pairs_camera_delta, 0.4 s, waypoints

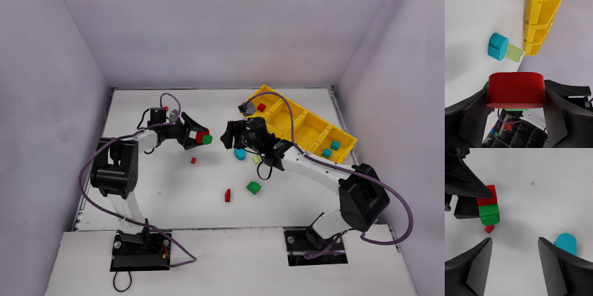R 27 -44 908, -55 -39 74, 83 -20 52, 54. L -81 -48 975, 83 -7 56, 31 -77 -56, 63. Camera 931, 1 -51 -86

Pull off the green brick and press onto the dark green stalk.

R: position x=+0 y=+1 z=+0 rotation rx=+0.1 ry=+0.0 rz=+0.1 grip=-1 | L: position x=+39 y=-15 z=-6 rotation rx=-8.1 ry=+13.7 rz=-5.9 grip=-41
